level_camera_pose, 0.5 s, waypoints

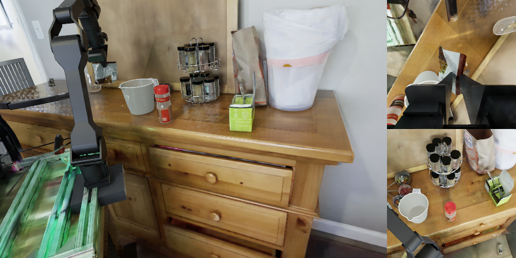R -375 148 924, -6 94 33, -19 -34 92, 10. Camera 347, -4 46 89, 100 9 0
R406537481494594533481466592010

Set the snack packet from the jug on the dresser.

R398565484497600509480490598005
